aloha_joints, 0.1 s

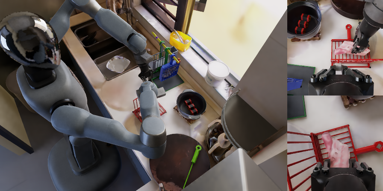R joints 44 41 -95 111 164 -15 54, 421 -174 257, 11 9 -99, -19 -98 -11, 49. L joints 123 74 -79 -90 -88 30 29, 483 -76 359, 3 -40 -92, -100 -6 -1, 16. Camera 57 -670 1413, 29 45 -84, 84 -54 0
[2.139, 1.295, -1.378, -1.563, -1.538, 0.519, 0.515, 0.15, 0.765, 0.710, -1.667, 1.932, 2.863, -0.262, 0.939, 0.47]

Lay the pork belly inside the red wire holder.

[2.143, 1.299, -1.374, -1.566, -1.537, 0.521, 0.510, 0.12, 0.651, 0.704, -1.587, 1.916, 2.807, -0.241, 0.969, 0.37]
